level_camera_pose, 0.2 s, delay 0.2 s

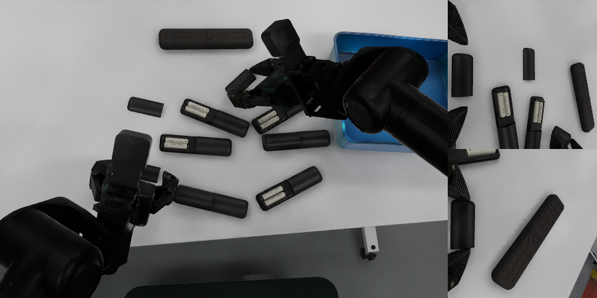R 160 865 445, -46 78 42, 68 0 74, 65. L -30 843 245, 11 78 62, 98 1 -19, 83. Camera 872, 14 94 32, 99 -14 0
R540716361454578542568500574065 L493711311511578562598501481083

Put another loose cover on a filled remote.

R546707353458578547574500567060 L493716311511578562598500481084
